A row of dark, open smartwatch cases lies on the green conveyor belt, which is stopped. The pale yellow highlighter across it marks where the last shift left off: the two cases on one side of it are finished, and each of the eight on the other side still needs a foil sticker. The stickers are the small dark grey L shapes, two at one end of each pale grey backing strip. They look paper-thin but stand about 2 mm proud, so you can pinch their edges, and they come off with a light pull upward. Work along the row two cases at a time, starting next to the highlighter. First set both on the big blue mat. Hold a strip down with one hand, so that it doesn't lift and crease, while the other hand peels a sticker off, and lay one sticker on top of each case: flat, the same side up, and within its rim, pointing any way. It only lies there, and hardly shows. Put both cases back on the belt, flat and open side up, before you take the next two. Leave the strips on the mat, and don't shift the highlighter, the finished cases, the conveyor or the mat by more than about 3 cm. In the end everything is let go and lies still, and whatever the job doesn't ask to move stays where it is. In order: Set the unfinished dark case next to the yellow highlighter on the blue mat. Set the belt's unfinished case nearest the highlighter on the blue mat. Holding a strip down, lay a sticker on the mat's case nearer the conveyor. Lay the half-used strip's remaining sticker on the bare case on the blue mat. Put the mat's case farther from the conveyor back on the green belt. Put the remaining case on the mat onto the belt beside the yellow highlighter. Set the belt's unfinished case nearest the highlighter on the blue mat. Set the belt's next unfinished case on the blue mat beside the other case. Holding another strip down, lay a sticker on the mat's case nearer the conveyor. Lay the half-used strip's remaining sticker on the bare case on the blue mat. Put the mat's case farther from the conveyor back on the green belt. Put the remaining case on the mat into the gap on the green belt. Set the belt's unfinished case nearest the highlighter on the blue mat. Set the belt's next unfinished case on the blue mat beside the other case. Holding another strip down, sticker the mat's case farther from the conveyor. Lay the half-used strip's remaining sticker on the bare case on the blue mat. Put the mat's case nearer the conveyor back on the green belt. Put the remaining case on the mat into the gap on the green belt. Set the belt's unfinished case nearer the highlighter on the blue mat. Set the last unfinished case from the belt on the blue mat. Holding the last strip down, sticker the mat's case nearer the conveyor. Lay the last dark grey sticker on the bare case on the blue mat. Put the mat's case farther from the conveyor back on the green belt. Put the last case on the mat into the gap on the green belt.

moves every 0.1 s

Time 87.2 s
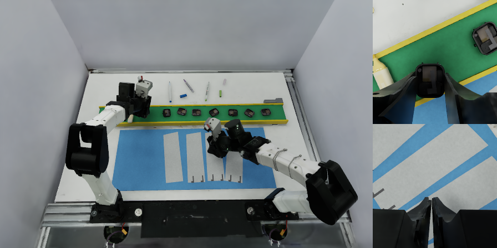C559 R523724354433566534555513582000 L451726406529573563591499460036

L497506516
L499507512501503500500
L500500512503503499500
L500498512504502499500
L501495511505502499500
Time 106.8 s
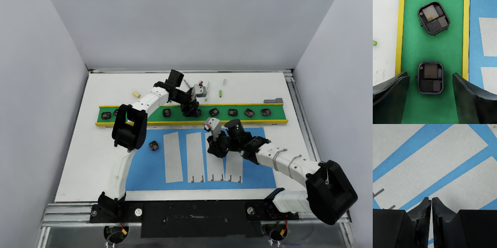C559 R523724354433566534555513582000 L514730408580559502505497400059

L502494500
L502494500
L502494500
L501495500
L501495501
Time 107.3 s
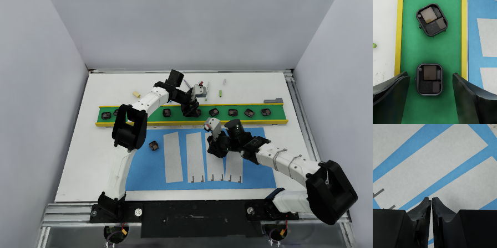C559 R523724354433566534555513582000 L514730408581558501503497400059

L500495501
L500496501
L500496501
L500496501
L500496501
L500496501
L500498500
hold
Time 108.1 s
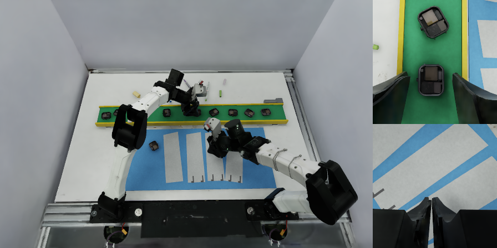C559 R523724354433566534555513582000 L514729408581558502503498400059

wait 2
L499503500
L499507500
L499512500
L499517500
L499521500
L499524499
L499522499
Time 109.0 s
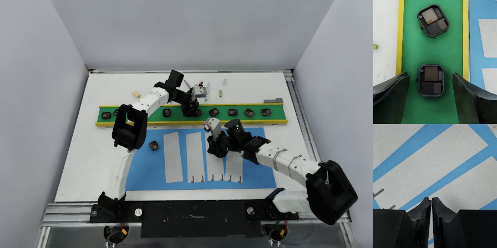C559 R523724354433566534555513582000 L514730408582558502503499400059

L499519500
L499517500499500501494
L499517499498500501494
L499517499498500501489
L499516499498500501489
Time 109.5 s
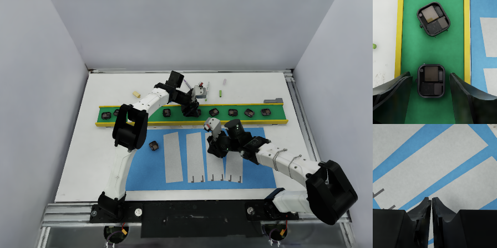C559 R523724354433566534555513582000 L515732408581558502503498400049

L499513499499500500489
L499508499499500500489
L499507499499500500489
L498506497498500501489
L498506496498500501489
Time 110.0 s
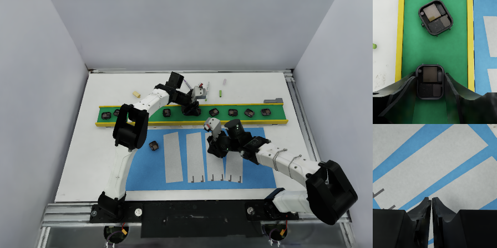C559 R523724354433566534555513582000 L515733409582557502503499400036

L498506496498499501494
L498506497498499501494
L498499497498499502494
L498491497498499503504
L498468496498499503500
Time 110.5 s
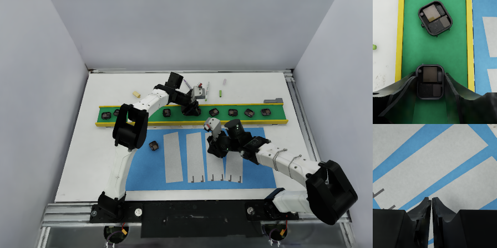C559 R523724354433566534555513582000 L515733409583556502503499400036

L497446496498498503500
L493430493499495502500
L490420491502491501500
L480430480503484501500
L473438474504477501500
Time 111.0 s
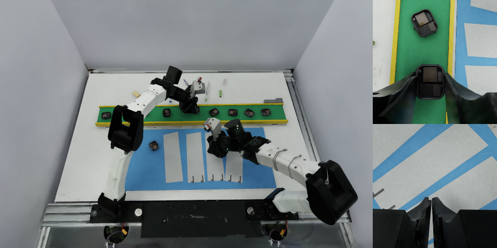C559 R523724354433566534555513582000 L513722405581559501506492400036

L469453472506473500500
L472462481509470499500
L483468497511476498500
L483471500511475498500
L481472500512474497500
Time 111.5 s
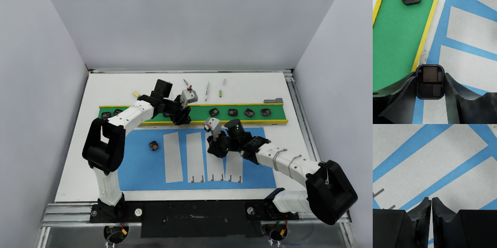C559 R523724354433566534555513582000 L502718389576563519531491405036

L482474499510477497500
L481470496511476497500
L481467499513474496500
L483473499511477497500
L479475496510475497500
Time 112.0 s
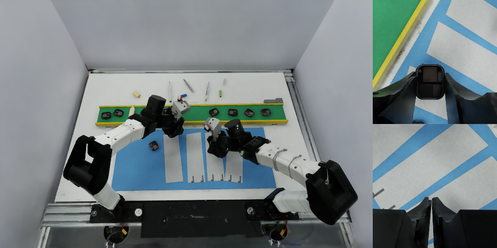C559 R523724354433566534555513582000 L493720377567565537554493416036

L478475497511473497500
L480478498510476497500
L478480495510475497500
L477480497511473497500
L478483498510476497500
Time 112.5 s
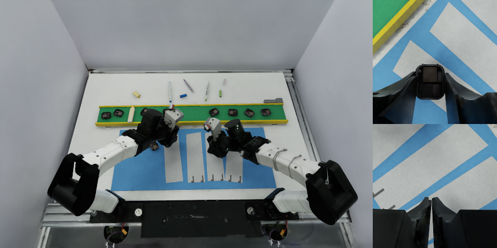C559 R523724354433566534555513582000 L485723368555566552571496430036

L476483495510474497500
L474481495511471496500
L478482498510475496500
L475482494509473496500
L472482494509470496500
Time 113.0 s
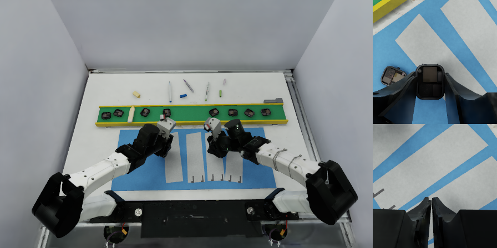C559 R523724354433566534555513582000 L478724360542564564584499446036

L474485494508474497500
L471491489507473498500
L467497489506471498500
L469499490505473499500
L471506490505474499500
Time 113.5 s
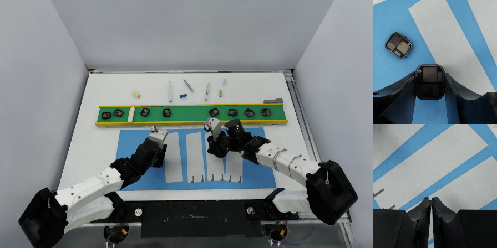C559 R523724354433566534555513582000 L471727350527563573594500465036

L472509494506475499500
L475509497506478499500
L480509502507481498500
L488503509509485496500
L492503512509487496500
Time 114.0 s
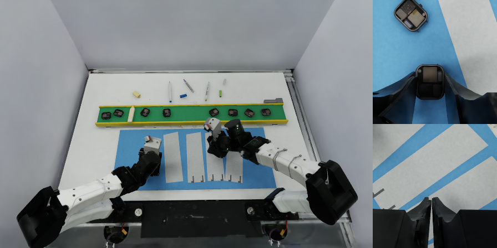C559 R523724354433566534555513582000 L464738345514566574598503479036

L497498514509490495500
L501493516510491495500
L503490517511492494500
L502491516511492495500
L500493514509493495500
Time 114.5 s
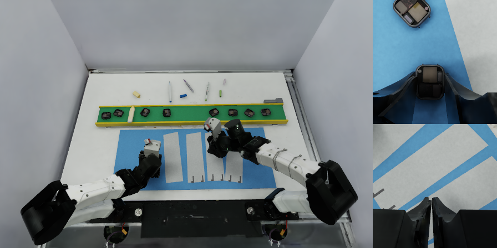C559 R523724354433566534555513582000 L464741345513564576598503481036

L500495513508493495500
L500495513507493495500
L500500500500500500500
hold
L501494499
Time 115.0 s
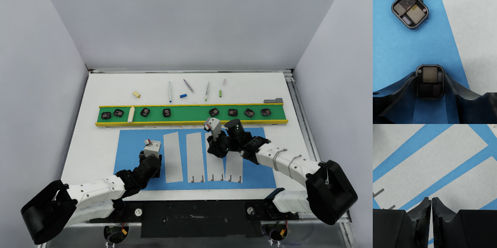C559 R523724354433566534555513582000 L464741345514563577598502481036

L499495500
L498496500
L498496500
L498496500
L499496500
L499496500
L499496500
L499496501
L499496502
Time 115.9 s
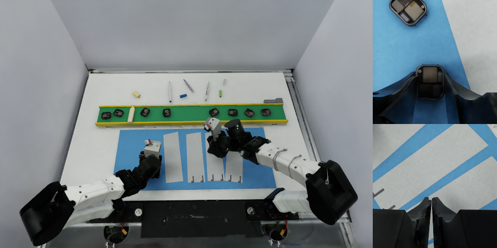C559 R523724354433566534555513582000 L464741344515564575598502480036

L499496503
L500496503
L500496503
L500497503
L501492504
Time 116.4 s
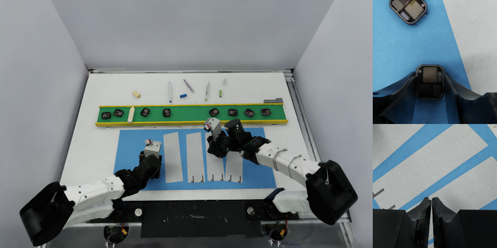C559 R523724354433566534555513582000 L464741344514565575598502479036

L501487504
L501475504
L502465505503499498500
L503467510506496497500
L500478512507494497500
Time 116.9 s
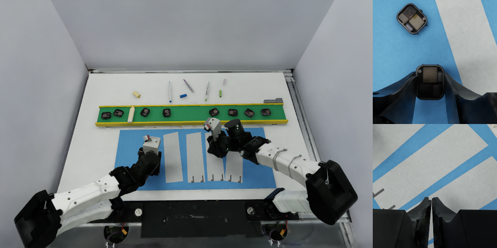C559 R523724354433566534555513582000 L465732345515563576598501480036

L497499513507492498500
L497507515508490497500
L499507514508491496500
L500507512508493495500
L501505510508494494500
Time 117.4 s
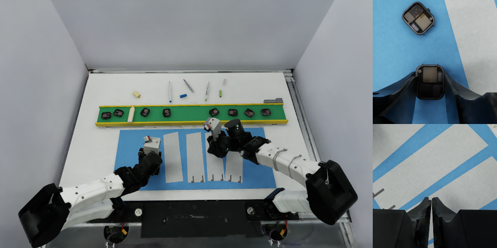C559 R523724354433566534555513582000 L463736347510562578599505484036

L503504510507495493500
L502506509506496494500
L502505508506496494500
L502503508506496494500
L501503507505496495500
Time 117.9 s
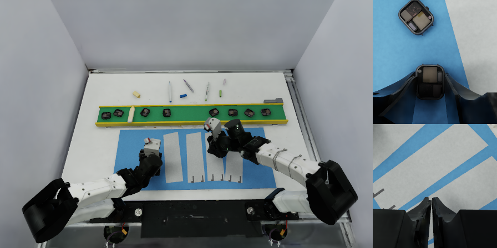C559 R523724354433566534555513582000 L464740347510561579599504485036

L501503507505496495500
L501502507505496495500
L500500506505496496500
L500498506505496496500
L499498505505496496500
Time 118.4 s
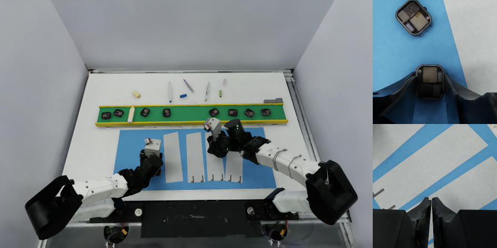C559 R523724354433566534555513582000 L464741348510560579599503485036

L498498505504496496500
L498498505504496496500
L499498505504496497500
L499498504503497497500
L500498503502498498500
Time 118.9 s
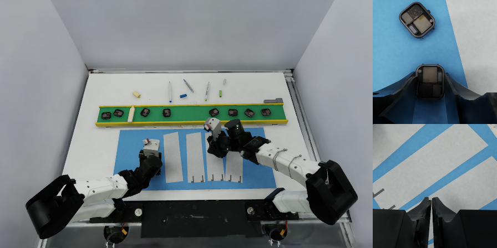C559 R523724354433566534555513582000 L464741349509558581599501488036

L500498502
L501499501
hold
hold
hold
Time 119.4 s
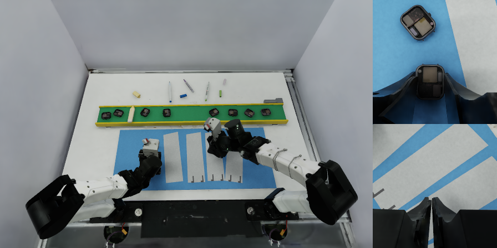C559 R523724354433566534555513582000 L464741349509557582599500489036

hold
L501499502500501500490
L501497504
L501497504500501500519
L502497503499501500520
L505497501499502500517
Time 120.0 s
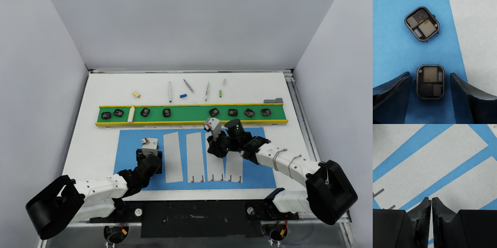C559 R523724354433566534555513582000 L463740350508557582600500491053

L505497501
L505497501
L505497501
L505497501
R497500501499498501500 L505494501
R495500503498497501500 L503492500
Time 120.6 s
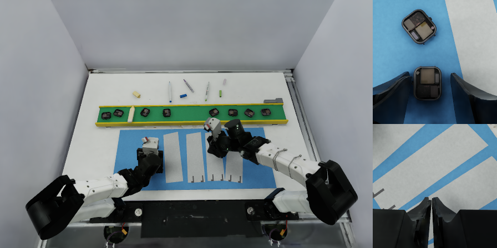C559 R523724354433566533555514583000 L464739350509557582599499489054

R482502511496490502500 L501482499
R470501519494483503500 L499471499
R473498518496485504500 L499475499
R472505512495482504500 L501481495498500503500
R472513503494480504500 L502492490496500505500
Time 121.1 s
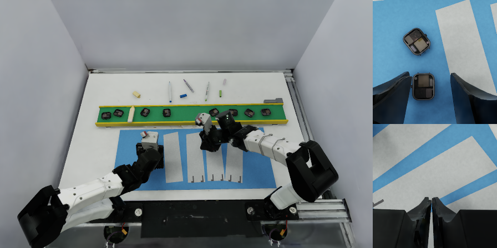C559 R514727360428567519543521588000 L466729352511555583599497489054

R474512503494482503500 L501497490496500505500
R480520491495485502500 L513497487496497503494
R488523478497488502500 L522501484495493503494
R490518479498490503500 L523501485496493502495
R493523479499492502500 L524502485497491502481
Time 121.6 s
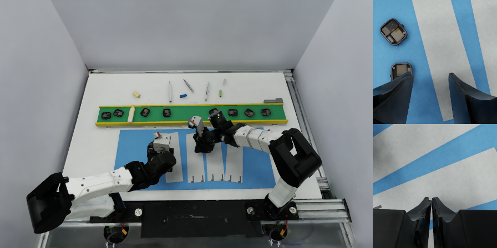C559 R509734359426567507533526591000 L476728347512560579599500485049

R495523483499494502500 L520503484497488501481
R497522486500496502500 L526499484498488501486
R497517489500496502500 L531499482497488501484
R496512493500497502500 L528500482497488501485
R496507495500497502500 L524501482498488502490
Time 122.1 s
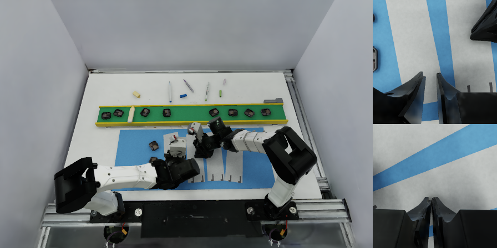C559 R509741355426567505530526592000 L492728340506567574600499493017

R496505494500497502500 L523502482498488502500
R498505493499497501500 L521503482498489503500
R499506491498497501500 L518503485499489503500
R499505491498497500500 L506502490500491503500
R499506491498497500500 L500506492501493503500
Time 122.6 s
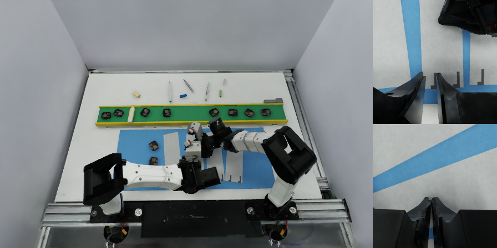C559 R508741356425566506530526592000 L505729334500570571600498502017

R499505492498497500500 L497510494501494504500
R500504493 L500512494501496504500
R501504494 L501510495502497503500
R501504494 L498508497502498503500
R501504495 L496507499502498502500
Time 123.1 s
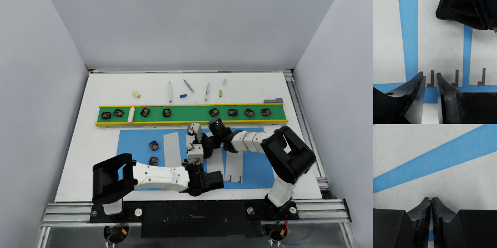C559 R508741355424565505528526593000 L506733332497571570600500505017

R502504495 L496508500502498502500
R502504495 L496509499503499502500
R502504496 L496510499503499502500
R502504496 L496509499503499502500
R502504497 L494509500503499502500
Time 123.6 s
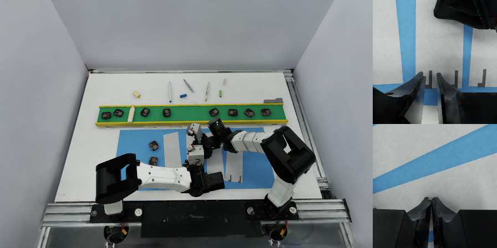C559 R507741355424565504527526593000 L507735332496571570600500506017

R502503497 L493508500503499502500
R502503497 L492506500503499502500
R502503497 L491506499502499503500
R502503497 L489507499502499504500
R502503498 L489507499502499504500
R502503498 L489507499502499504500
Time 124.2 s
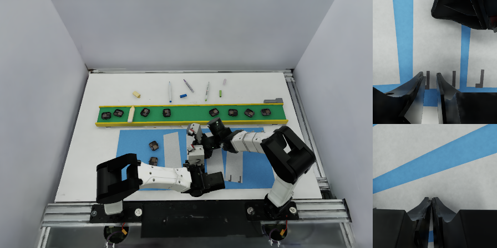C559 R507741355424565504527526593000 L507736332497571570600498506017

R502503498 L490506499502499504500
R502502498 L492503500502500503500
R502502498 L495500501502500502500
R502502498 L496499502
R502502498 L498498501
